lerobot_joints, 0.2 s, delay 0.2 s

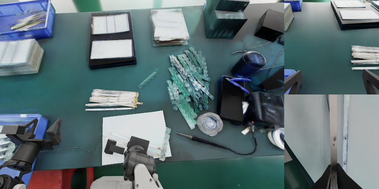R joints 18 -4 17 122 89 -34 88, 364 -84 49, 25 11 -96, 94 -28 21, 8. L joints -30 3 2 -125 5 25 1, 451 234 134, 94 -3 -35, -3 -100 3, 89. Camera 333 -113 624, 42 0 -91, 0 -100 0
{"right_j1.pos": 17.5, "right_j2.pos": -4.2, "right_j3.pos": 17.2, "right_j4.pos": 122.3, "right_j5.pos": 89.3, "right_j6.pos": -33.8, "right_j7.pos": 88.5, "right_grip.pos": 9, "left_j1.pos": -30.3, "left_j2.pos": 3.4, "left_j3.pos": 1.7, "left_j4.pos": -125.0, "left_j5.pos": 5.0, "left_j6.pos": 25.2, "left_j7.pos": 1.3, "left_grip.pos": 99}

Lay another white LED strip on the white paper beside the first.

{"right_j1.pos": 18.1, "right_j2.pos": -4.0, "right_j3.pos": 17.2, "right_j4.pos": 121.3, "right_j5.pos": 88.9, "right_j6.pos": -33.6, "right_j7.pos": 86.6, "right_grip.pos": 4, "left_j1.pos": -30.3, "left_j2.pos": 3.5, "left_j3.pos": 1.9, "left_j4.pos": -124.7, "left_j5.pos": 5.1, "left_j6.pos": 24.9, "left_j7.pos": 1.5, "left_grip.pos": 99}
